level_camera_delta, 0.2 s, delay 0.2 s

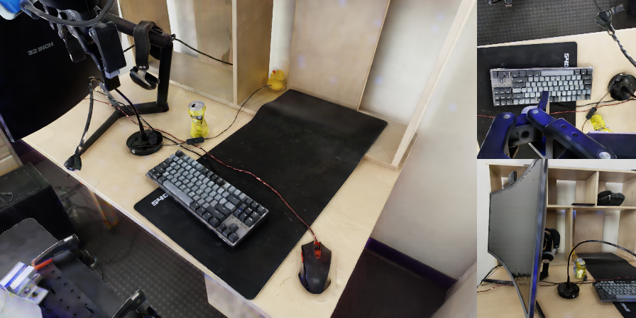R -222 207 438, -11 98 17, -73 -20 65, 88. Camera 633, -1 66 75, 100 1 0

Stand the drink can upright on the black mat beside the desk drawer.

R512525563
